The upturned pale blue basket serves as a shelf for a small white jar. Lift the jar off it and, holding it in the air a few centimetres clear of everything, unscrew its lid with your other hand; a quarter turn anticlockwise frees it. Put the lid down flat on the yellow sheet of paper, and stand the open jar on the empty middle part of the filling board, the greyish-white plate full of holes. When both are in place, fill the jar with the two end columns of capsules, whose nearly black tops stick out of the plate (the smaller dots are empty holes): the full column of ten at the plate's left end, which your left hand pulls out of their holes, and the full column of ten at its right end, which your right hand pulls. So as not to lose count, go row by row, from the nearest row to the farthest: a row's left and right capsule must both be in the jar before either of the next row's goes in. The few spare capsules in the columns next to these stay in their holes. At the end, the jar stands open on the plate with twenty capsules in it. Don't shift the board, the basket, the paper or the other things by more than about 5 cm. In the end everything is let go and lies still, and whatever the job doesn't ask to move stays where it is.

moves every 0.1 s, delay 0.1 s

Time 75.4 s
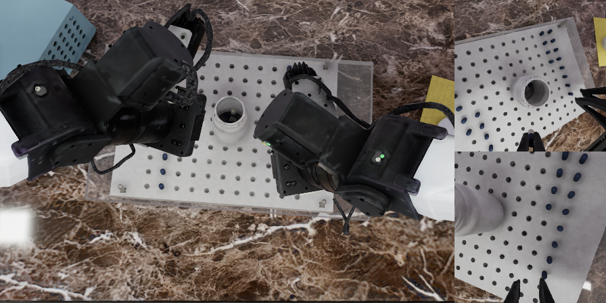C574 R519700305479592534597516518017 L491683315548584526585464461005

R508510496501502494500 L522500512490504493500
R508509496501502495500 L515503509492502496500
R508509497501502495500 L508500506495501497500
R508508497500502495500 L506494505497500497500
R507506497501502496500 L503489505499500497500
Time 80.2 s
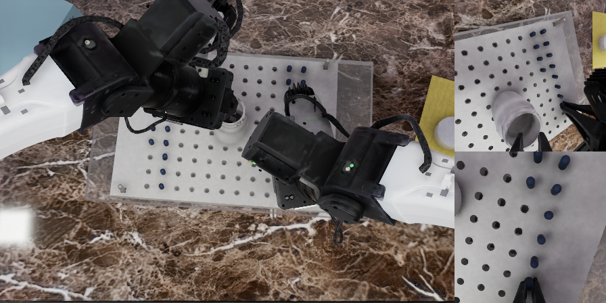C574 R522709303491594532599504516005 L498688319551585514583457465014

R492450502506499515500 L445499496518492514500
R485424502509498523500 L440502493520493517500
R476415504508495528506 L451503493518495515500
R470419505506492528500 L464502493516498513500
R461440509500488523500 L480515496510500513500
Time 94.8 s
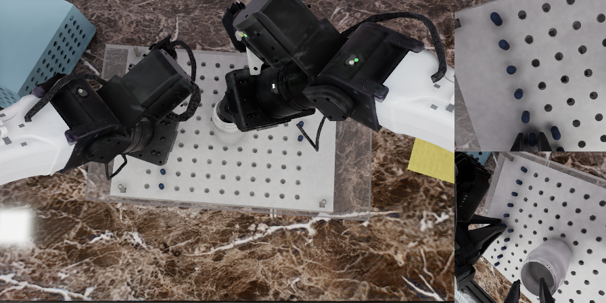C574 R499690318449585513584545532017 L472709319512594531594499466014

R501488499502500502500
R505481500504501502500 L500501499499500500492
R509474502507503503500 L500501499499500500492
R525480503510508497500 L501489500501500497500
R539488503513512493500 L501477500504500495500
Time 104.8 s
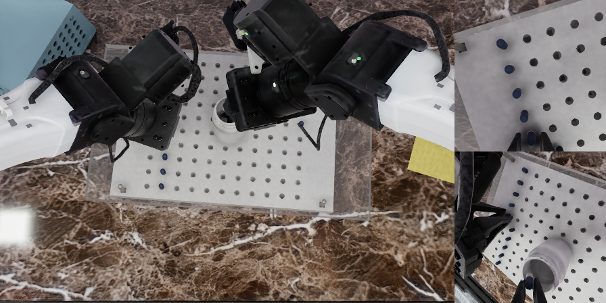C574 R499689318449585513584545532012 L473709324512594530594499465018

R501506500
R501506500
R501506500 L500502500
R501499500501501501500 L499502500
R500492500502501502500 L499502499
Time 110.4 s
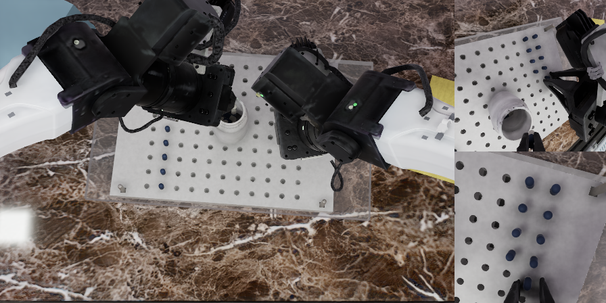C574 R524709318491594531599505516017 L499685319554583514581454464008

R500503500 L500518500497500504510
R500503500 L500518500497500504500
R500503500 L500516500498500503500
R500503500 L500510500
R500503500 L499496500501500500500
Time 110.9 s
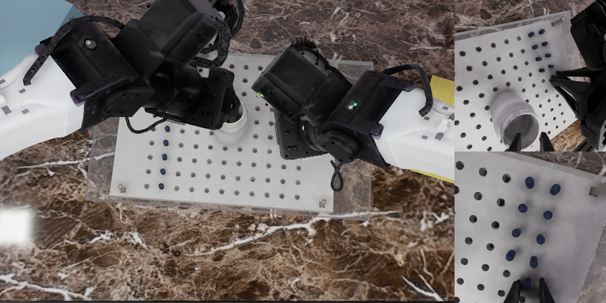C574 R523709318491594531599505516017 L499689319551585512582456465017

R501503500 L499487500502500498500
R501502499499500500488 L495480500504499498500
R502502499499500499488 L492472501507498497500
R501490498501500502493 L478477507512497503500
R500478499503500505500 L466483513516496508500
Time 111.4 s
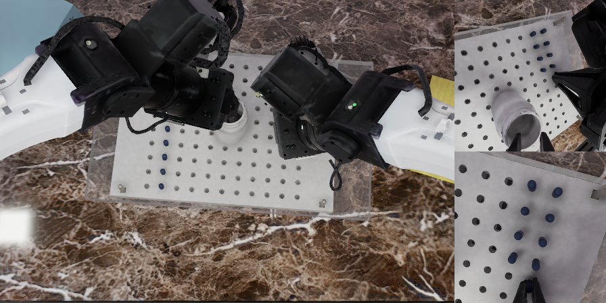C574 R523709319490594532599505516005 L498687319551585515583457464017

R496453500506499512500 L450496519519494515500
R491427501510499518500 L440506525520494520500
R483418500509496522506 L443513525517494520500
R477424498506494523500 L448513526514495517500
R468445496499490520500 L460521521508496515500
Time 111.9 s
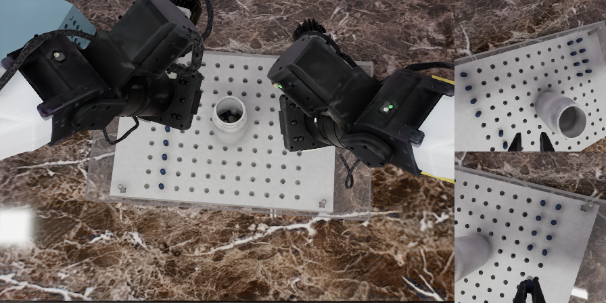C574 R521694319477589539597518517005 L485690324535588531590477463017

R460460494494487518500 L470530515503498514500
R456468494492484517500 L479530512501499512500
R456477494490483515500 L482535509499499512500
R463490494489484511500 L483530507499499510500
R470496496490486508500 L484520506500499507500
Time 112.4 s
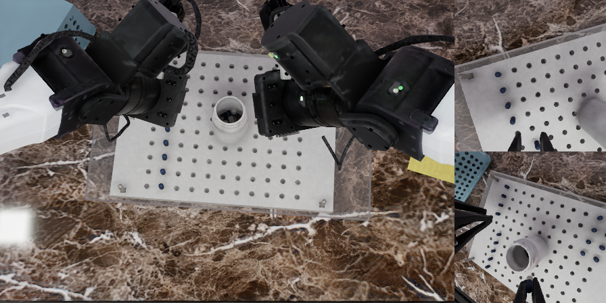C574 R506683318454584529588539527005 L477699328522592533593491464017

R480500498492490506500 L487513505501499505500
R487502500494492504500 L488511505501499504500
R493499501497495503500 L490511505501499504500
R495494503499496502500 L490511504500500503500
R496489503501497503500 L490509504501500503500
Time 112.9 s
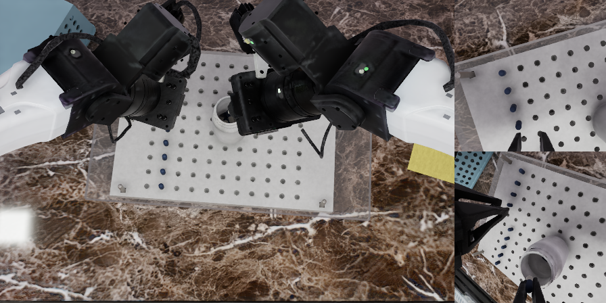C574 R500688317450585516584545530005 L476702328518593532593494465017

R496486504501497503500 L490507504
R498487503501498503500 L491506504
R498487503502498503500 L491505504
R498488503502498502500 L492504504
R498489503502498502500 L495502503
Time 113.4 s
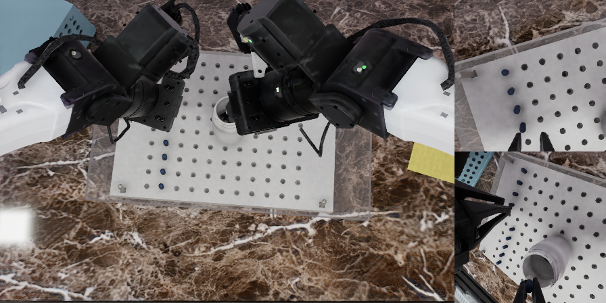C574 R499688317449585515584545531005 L474704329517593533593496465017

R499490503 L498500501
R500495501 L500499500
R501498499
R501498499
R501498499
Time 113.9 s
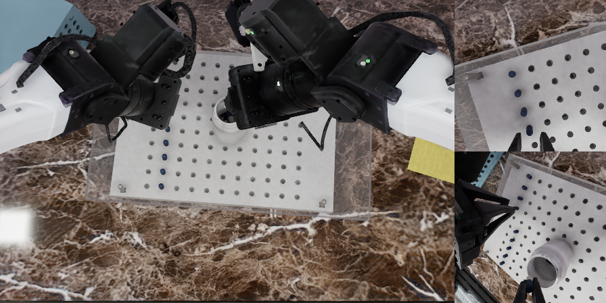C574 R499686318447584516583546532005 L474704330516593534593497465017

R500498499
R500498499
R500498500
R500498500
R500498499
R500498500
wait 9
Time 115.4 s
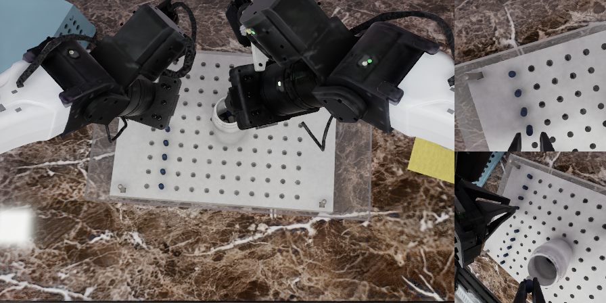C574 R499685318447583516583546533005 L474704330516593533593497465017

hold
R500506500498500499500 L499505499498500501500
R500512500498500498500 L499511498497500502500
R500515499497500497500 L498516497496500503500
R499518499497500496500 L497520497495500504500
R499518499497500497500 L498521497495500504500
R500518500497500497500 L498519497496500504500
R500518500497500497514 L498513497497500503500
R500518500497500497508 L499510498497500502500
R500512499498500498505 L499509498498500502500
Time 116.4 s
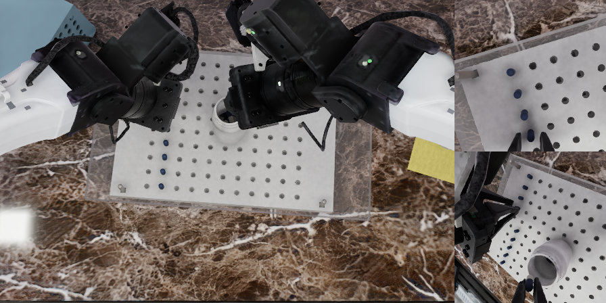C574 R499685318447583516583546533016 L473707329514594532594498465017

R500506499 L499509498498500502500
R504498501501501499500 L499508498498500502488
R507490502504503500500 L499506498498500501488
R521495507507507495500 L500491499501500498493
R535501511511511490500 L501477500504500496500
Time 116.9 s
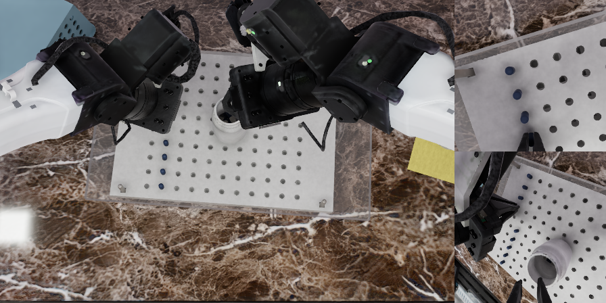C574 R499685318447584516583546532013 L473709329513594530594499465005

R548508515514516485500 L504452501507500490500
R556512519515519482500 L508427501511500484500
R550516519513518483500 L515419499509501479507
R542517518510516485500 L523423496506502477500
R531528515505512486500 L534444490498503478500
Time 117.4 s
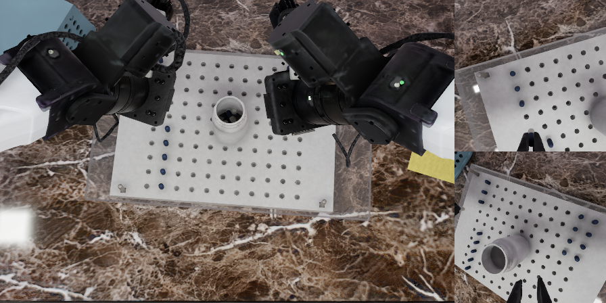C574 R515688321466588534593527525013 L475692329526589537592488464005

R524539512501510485500 L544460486493505478500
R519542510499508486500 L550469481489506478500
R517546508498507486500 L555475477487507478500
R516538506498506489500 L551486478486507482500
R514527505499505491500 L545493479486506485500
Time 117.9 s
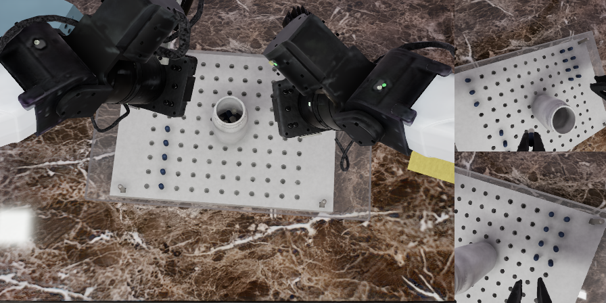C574 R519697322478591534597516521013 L488684324544586527587468462005

R511519506500505494500 L535497485489504489500
R510519505500505494500 L527499488492503492500
R509518505500504494500 L520495493496502493500
R509517505500504495500 L516491497498502494500
R509515504500504495500 L513487500500501494500
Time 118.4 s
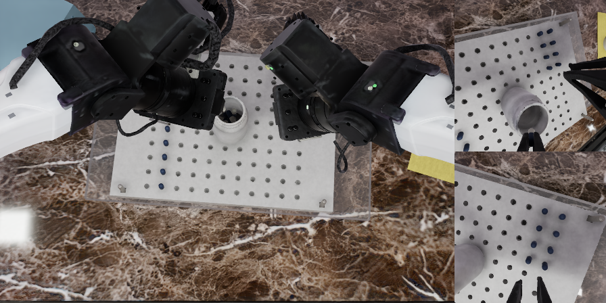C574 R520701322481592533597513520013 L496688318549586514584458465005

R509514504500504496500 L512486501501501494500
R509514504500504495500 L511486501501501494500
R509514504500504495500 L511486501502502494500
R508513503500504496500 L511486501502502494500
R506509502500503497500 L510487502502501495500
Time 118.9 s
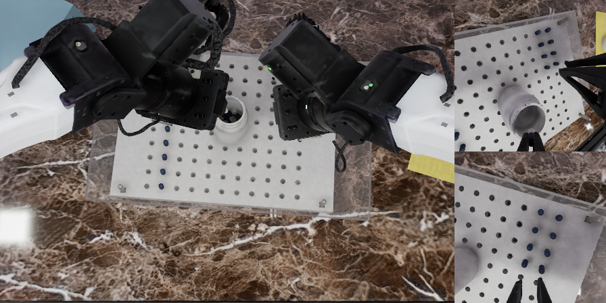C574 R521703323484593534598511518013 L497688318549586513584457466005

R504503501 L509488502502501495500
L506491502502501497500
L502496501
L500498500
hold
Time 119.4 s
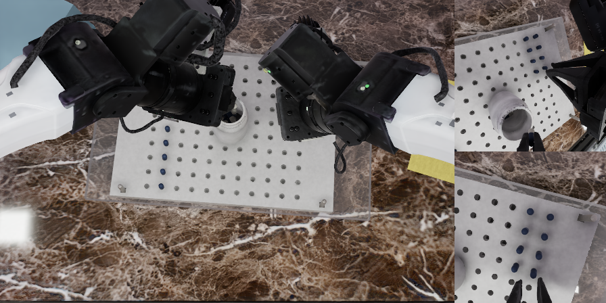C574 R523704323487593534598508516013 L499685319553584514581454464005

hold
R500505500499499499500 L499505500499500501500
R501512499498499498500 L499511500498500502500
R502517499497499497500 L499514500498500503500
R504520499496499496500 L499518500497500504500
R504516499497499496500 L499517500497500503500
R503510499498499498500 L499515500498500503500
R501505498 L499510500498500502514
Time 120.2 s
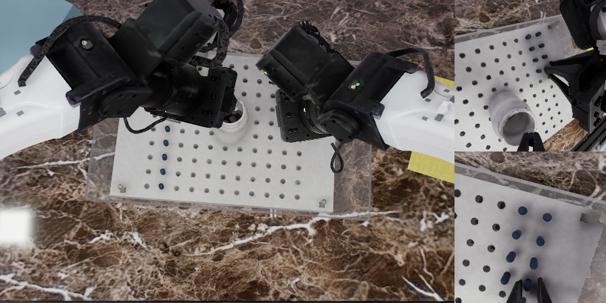C574 R524709324490594532599506515013 L499687319552584513582455464005

R500503498 L499508500499499502513
R501504498 L499508500499499502510
R501504498 L499508500
R501504498 L498508500
R501504497 L498507500
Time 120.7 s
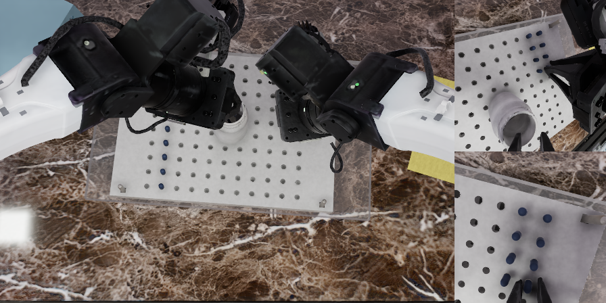C574 R524709324490594532599506515013 L500688319552585512582455465017

R501503497 L498498500500500500500
R501503498 L498491500502500499500
R501503498499499499492 L494482500504499498500
R501503497499498499492 L491474501506499498500
R500490498501498502500 L478479509511497504500
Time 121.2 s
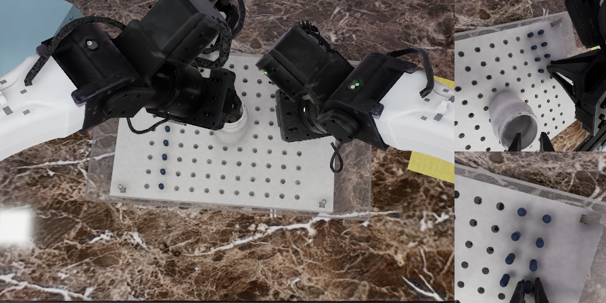C574 R524709324490594532599506515007 L500689319551585512582455465017

R500478498503498504500 L466484516516496510500
R496453499506498510500 L450494527519495516500
R492427500510498516500 L438504534520494521500
R484417498509496520506 L438512535516494522500
R476420496506494522500 L441515534513494520500
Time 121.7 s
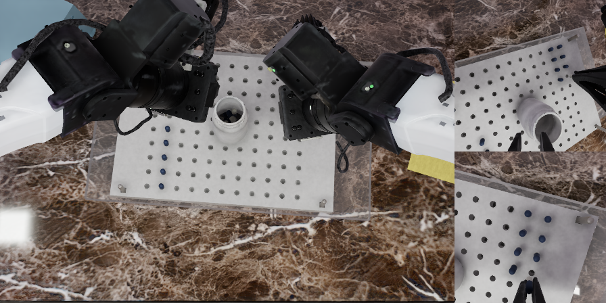C574 R523701324483592537598512516005 L491687325542586528587470462017

R466441491499490521500 L455523524507496518500
R457457488494487520500 L466535515502498517500
R452465484491484519500 L474536510499499515500
R449470482490483518500 L477540507498499514500
R452481483490484515500 L479531505498499512500
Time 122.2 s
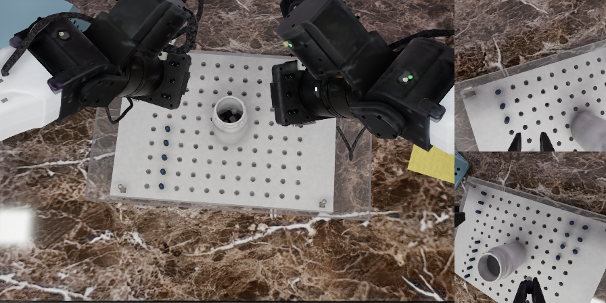C574 R511685323459585532590535525005 L479698333524591534593489464017

R458489483490485512500 L481520505499499509500
R467494485491488509500 L484512505500499506500
R472495487493490506500 L485510504500499505500
R479491489496493505500 L486508504500499505500
R483487491498494505500 L487509503500499505500
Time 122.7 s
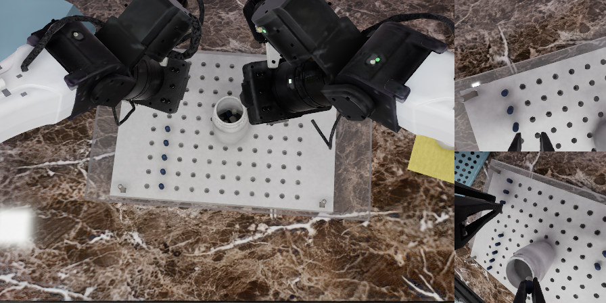C574 R503689321452586518586543528005 L478702334520592533593493464017

R486484491500495505500 L487508502500499505500
R487482492501495505500 L487507502500499505500
R487482493501496505500 L487506502500499504500
R487482493501496505500 L488505502500500504500
R487482493501496505500 L489505501500500504500
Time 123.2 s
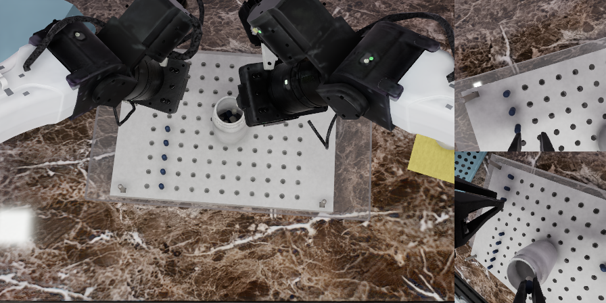C574 R502689320451585517585543528005 L476703334518593533593494465017

R488483495501496504500 L492503501
R492486497501497503500 L495502500
R497492499 L497501499
R501498499 L498501499
R503500499
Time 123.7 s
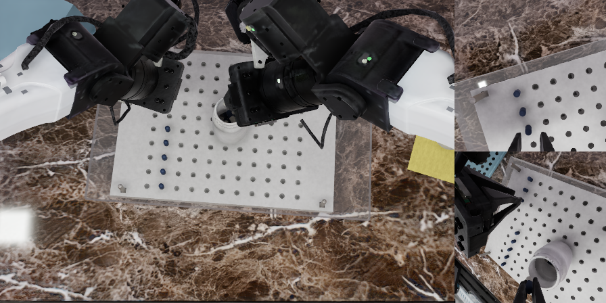C574 R499685319447583516583546532005 L474704335516593534593497465017

R502500500
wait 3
R501505501499501499500 L499506498498500501500
R500511500 L499512498497500502500
R500515499498501498500 L498517498496500503500
R500518499497501497500 L498520497496500503500
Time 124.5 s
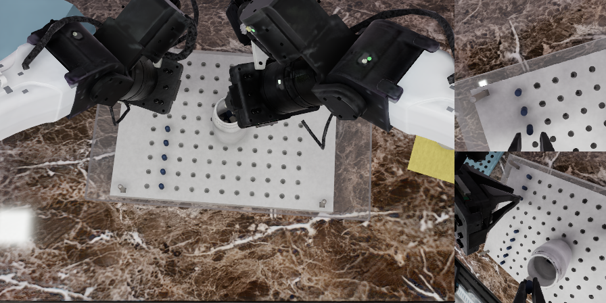C574 R499685319447584515583546532005 L474705334515593533593498465017

R500518499497501497500 L499515498497500502500
R499518499497501497500 L500509499
R499517499498501497514 L502504500
R500515499498501497508 L502502500
R500514499498501498505 L502502500
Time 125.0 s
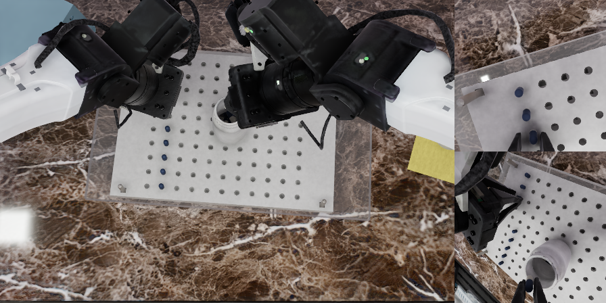C574 R499686318448584515583546532016 L473709334512595530594499465017

R500514499498501498500 L502502500
R500513499 L502502500
R500510499 L502502501
R500506500 L502502501
R500496501501501501500 L502502501
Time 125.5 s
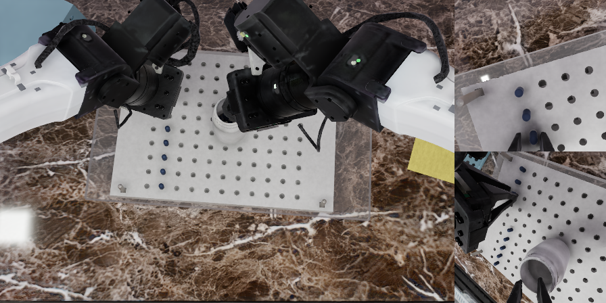C574 R499690318450586513584544531013 L473709334512595530594499465017

R500487501502501503500 L502502500
R504479502505502503500 L502501500499500500488
R507472503507503503500 L501501500499500500488
R521476510511506498500 L502489500501500498493
R532480517515510493500 L501477500503500496500
